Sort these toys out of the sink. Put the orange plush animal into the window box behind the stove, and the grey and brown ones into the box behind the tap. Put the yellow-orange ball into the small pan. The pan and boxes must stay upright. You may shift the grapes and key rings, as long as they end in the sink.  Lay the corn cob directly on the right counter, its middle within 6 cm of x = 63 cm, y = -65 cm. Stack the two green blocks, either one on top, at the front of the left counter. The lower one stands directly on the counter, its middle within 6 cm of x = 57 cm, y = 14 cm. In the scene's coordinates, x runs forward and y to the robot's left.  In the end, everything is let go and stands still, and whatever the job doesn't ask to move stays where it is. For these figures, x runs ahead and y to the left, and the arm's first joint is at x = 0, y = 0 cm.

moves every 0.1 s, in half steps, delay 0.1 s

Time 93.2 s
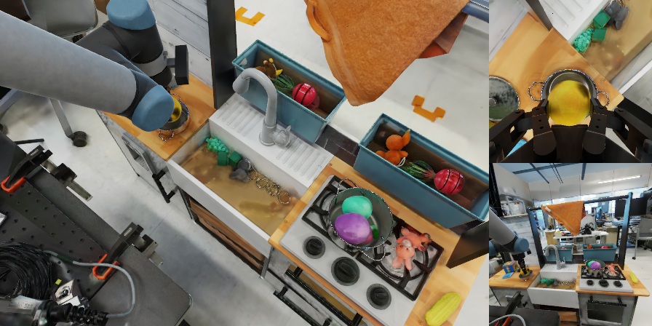C563 R453680380503600500508500400051

R500516500
R500516500
R500510500
R500508500
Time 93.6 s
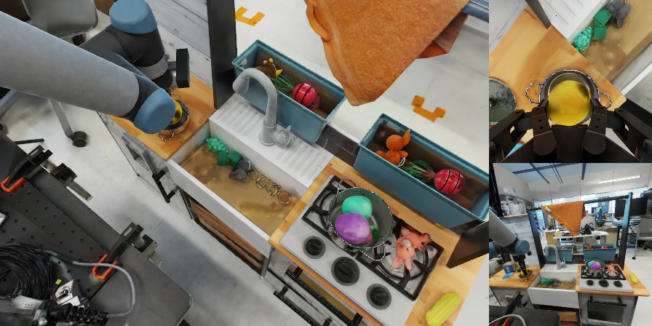C563 R453683380503600500508500400051

R500502500502502499529
R500502500502502499529
R500500500500502500529
R500500500500500500523
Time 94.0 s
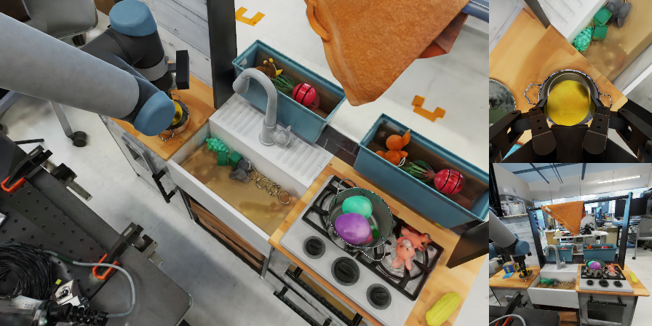C563 R453684380503600500508500400062

R500500500500500500512
hold
hold
hold
